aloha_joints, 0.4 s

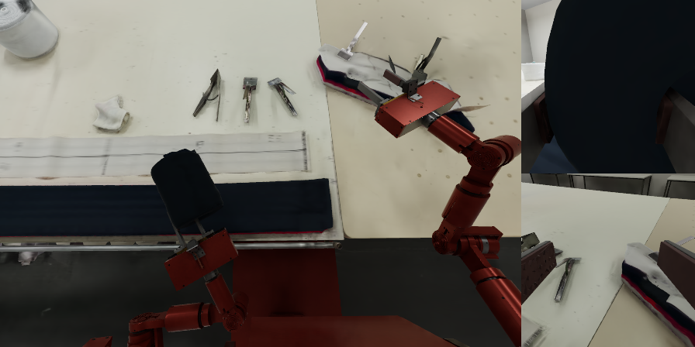R joints 146 -86 -93 -82 32 67 -17, 652 -172 237, 84 46 -27, 48 -88 0, 79. L joints 83 77 -8 -109 95 109 -76, 306 345 158, 86 48 19, 49 -87 -3, 42. Camera 234 136 716, 30 0 -95, 1 -100 0
[1.449, 1.350, -0.142, -1.903, 1.665, 1.905, -1.335, 0.45, 2.553, -1.501, -1.626, -1.431, 0.562, 1.176, -0.302, 0.85]

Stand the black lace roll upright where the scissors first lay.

[1.422, 1.390, -0.177, -1.922, 1.695, 1.859, -1.272, 0.00, 2.546, -1.505, -1.631, -1.430, 0.562, 1.171, -0.305, 0.85]
